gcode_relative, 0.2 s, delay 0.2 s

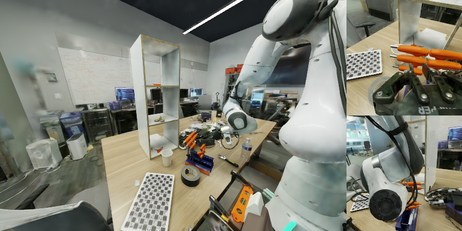R 464 -54 240, 74 49 -47, 56 -83 2, 28. Camera 49 459 597, 78 -56 -27, -58 -81 0

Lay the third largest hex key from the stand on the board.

G91 G1 X-6.1 Y0.5 Z-12.0 A0.0 B0.6 C-1.8 S28.2
